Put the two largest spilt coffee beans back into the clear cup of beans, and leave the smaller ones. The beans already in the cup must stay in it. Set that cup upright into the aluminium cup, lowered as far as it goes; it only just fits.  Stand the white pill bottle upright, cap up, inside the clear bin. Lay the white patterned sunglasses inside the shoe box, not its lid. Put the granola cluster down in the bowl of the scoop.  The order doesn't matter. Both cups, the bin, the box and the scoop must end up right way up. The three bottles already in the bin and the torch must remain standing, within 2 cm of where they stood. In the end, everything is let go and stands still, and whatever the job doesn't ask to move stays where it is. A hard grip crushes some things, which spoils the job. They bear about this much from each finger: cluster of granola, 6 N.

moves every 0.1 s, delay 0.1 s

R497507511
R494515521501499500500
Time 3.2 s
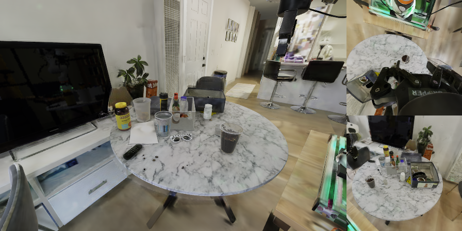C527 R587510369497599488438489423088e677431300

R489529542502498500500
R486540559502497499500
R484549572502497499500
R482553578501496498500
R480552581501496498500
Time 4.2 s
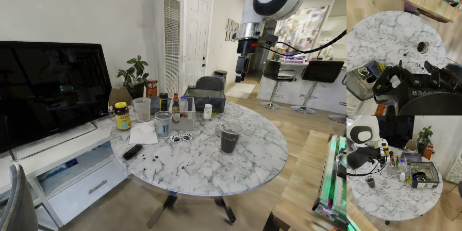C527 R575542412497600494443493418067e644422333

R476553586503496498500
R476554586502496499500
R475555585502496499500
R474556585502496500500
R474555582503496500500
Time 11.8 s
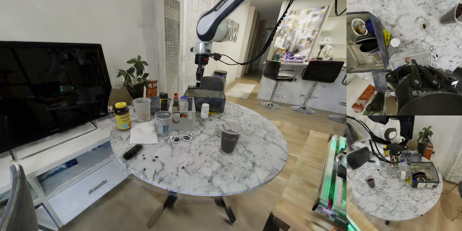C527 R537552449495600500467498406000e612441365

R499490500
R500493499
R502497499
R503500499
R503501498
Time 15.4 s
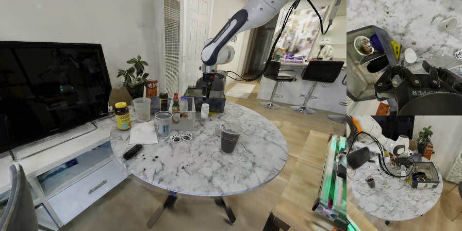C527 R555579465500600500450500413066e608454377

R503520500
R503530500
R502536500
R501532500
R499525501
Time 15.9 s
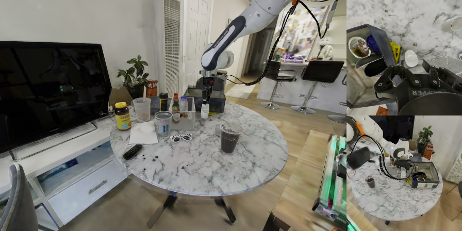C527 R556588464501600500450500413066e607457379

R498514502
R498506503
R498501503
R498500502
R499500501500500501460
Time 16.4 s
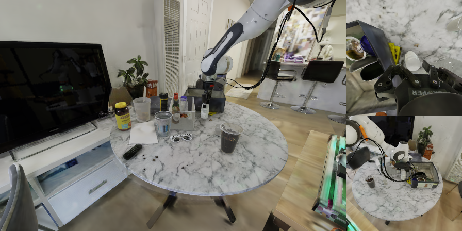C527 R556592465501600500450501413066e606460381

R499501500499500501460
R499501499499500501460
R499501499499500500460
R499501499499500500460
R500501499499500500460
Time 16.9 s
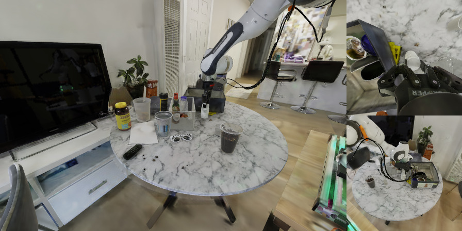C527 R556592465500600500450500413047e606460381

R500501499499500500460
hold
hold
R501501498
R501501498
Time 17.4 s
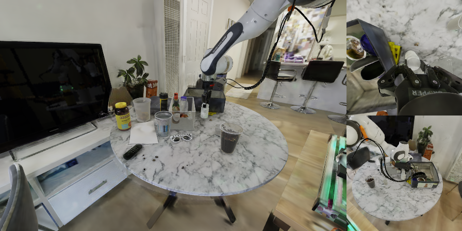C527 R555592465500600500450500413047e606460381

R501501498
R501501498
R501501498
R501501498
R501501498
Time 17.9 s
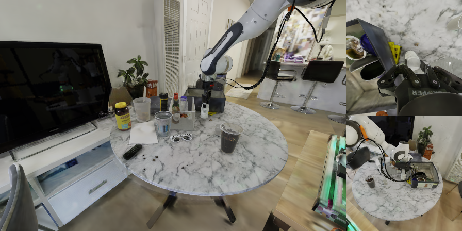C527 R556592465500600500450500413047e606459380

R501501498
R501501498
R501501498
R501501498
R501501498
R501501498
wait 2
R500487498500499500490
R500472498500497500490
R498445497500495500490
R496419499502494501490
R491397498503492501490
R488387494503491501490
R479394485503490500490
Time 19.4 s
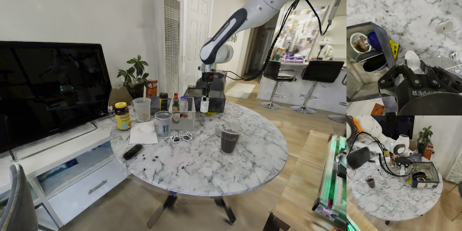C527 R552571463499600497457497410047e608452375

R470406477504489499490
R456439467504490499490
R444468460504490499490
R440495458504492499490
R439511460504493499490
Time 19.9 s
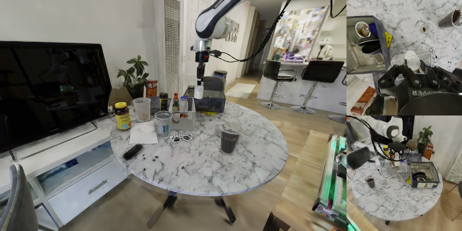C527 R535551447499600496470496405047e609444366

R453516473505495499490
R464516488506497500490
R479508505507499501490
R488498514507501502490
R493491518506502502490
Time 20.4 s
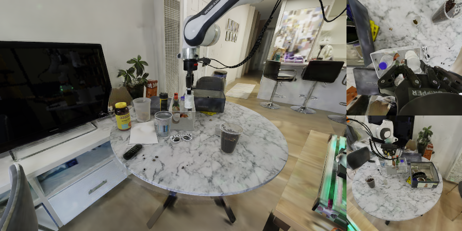C527 R523560434502600494476495403047e603446364

R494487518506502502490
R494487517506502502490
R495488517506502502490
R496490514505501502490
R498493508503501501490
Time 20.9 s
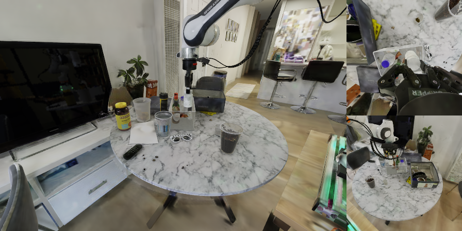C527 R522558439500600499475499403047e603447364

R499496503
R499498499
R499499498
R500499498
hold
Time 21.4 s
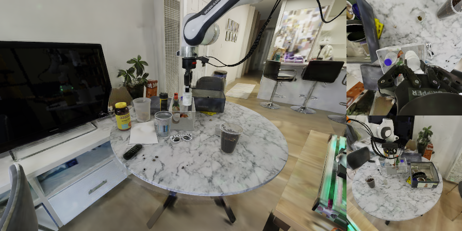C527 R521557439500600500474500403047e603447365

hold
R502499499
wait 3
R501500498
R501500498
R501500498
R502500498
R502514499
R502527499
R501545499
R499560501
R497569502
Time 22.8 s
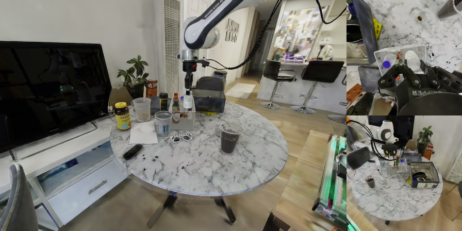C527 R522565438501600499474500403046e602449366

R496572504
R496563505
R495553505
R495538506
R494528506
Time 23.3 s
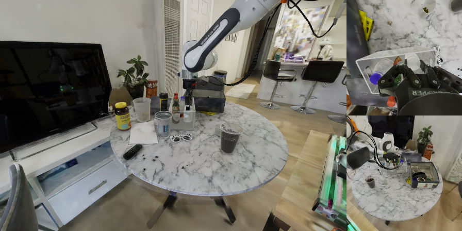C527 R523586437501600499475499403046e597457370

R493517507
R492510508
R492507508
R493506508
R493506507
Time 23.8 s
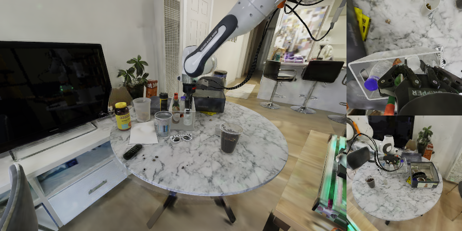C527 R523589437501600499475500403046e596459371

R494507507
R494506506501500501514
R496505505501500501512
R497503503500500501512
R499501501500500500506
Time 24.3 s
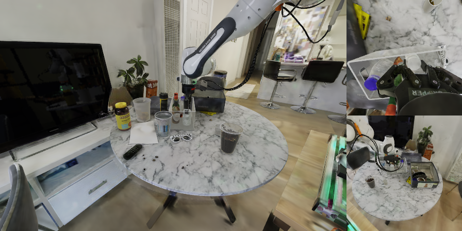C527 R521591439500600500475500403059e595461372

hold
hold
R501500498
R501500498
R501500498
R501500498
R501500498
R502500498
R502500498
R502500498
R502500498
R502500498
R502500498
R502499498
R501499498
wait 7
R501485500
R501471499
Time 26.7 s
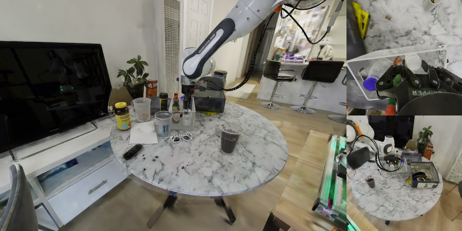C527 R521591439500600500475500403059e596460371

R500451486501494502500
R500435472503489503500
R501432450505481505500
R503433433506475505500
R505438424508471506500
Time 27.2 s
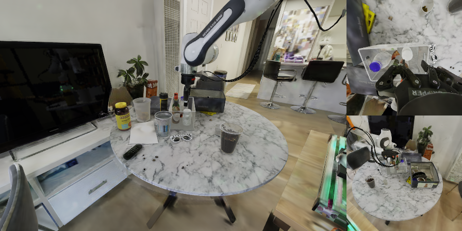C527 R518571429496600502488502401059e602448363

R506442422510469507500
R508454431511472506500
R509464440510474506500
R509493459508481505500
R507519474507486504500
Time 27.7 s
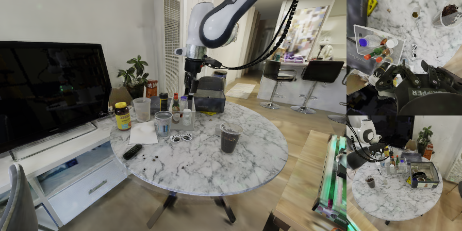C527 R519554403488599508521511403059e613433350

R504551490505492503500
R500574498503495502500
R495588503502497502500
R492596506502499502500
R489592506502500503500
